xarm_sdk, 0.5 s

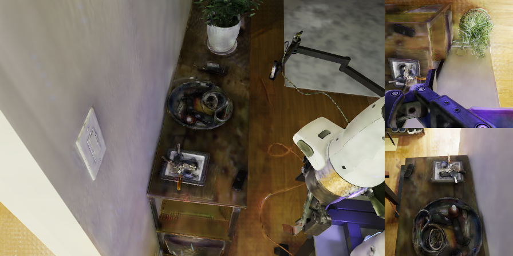R 307 14 441, 11 -16 -98, 5 99 -15, 88. Camera 489 334 1046, 7 -62 -78, -99 -12 0
arm.set_servo_cartesian([307.0, 14.1, 440.6, -171.3, 6.9, 178.1])
arm.set_gripper_position(850)

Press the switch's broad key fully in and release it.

arm.set_servo_cartesian([493.2, 2.2, 536.7, -176.0, 35.0, 177.3])
